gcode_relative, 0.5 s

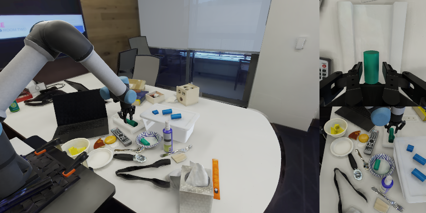R 677 80 41, -1 -1 -100, 98 -19 -1, 38. Camera -47 -660 653, 74 49 -46, 53 -85 -4

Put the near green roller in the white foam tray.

G91 G1 X-0.4 Y0.1 Z31.2 A0.0 B0.1 C0.2 S37.6
